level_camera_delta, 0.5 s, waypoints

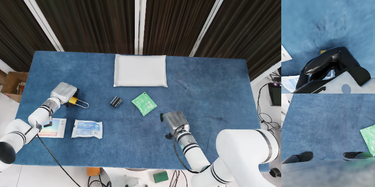R 129 802 170, -42 90 -12, -25 1 97, 58, tips -19 87 128, -31 135 143, -33 83 89, -45 83 72, -61 80 64. L -310 873 323, 16 98 -8, 35 2 94, 34, tips 2 93 121, 17 123 144, 23 84 90, 37 81 75, 53 79 68. Camera 885, 3 92 38, 100 -3 0

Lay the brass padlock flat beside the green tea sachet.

R500500500500500500497t500500500i500500500 L524477490501494501466i500500500
